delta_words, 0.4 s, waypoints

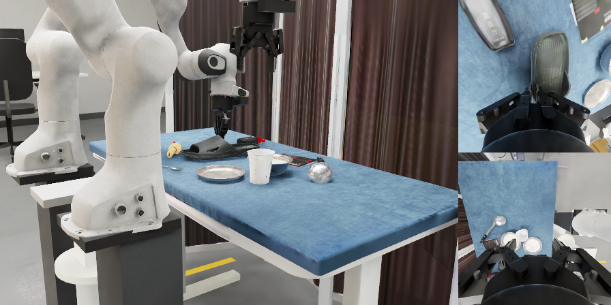R 67 67 1122, 0 100 -1, -81 -1 -59, 85. L -29 336 1557, -5 97 -25, 30 -23 -93, 9. Camera 377, 0 24 97, 100 -1 0

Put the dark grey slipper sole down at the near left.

L right 1 up 14 tipaway 0 close 9
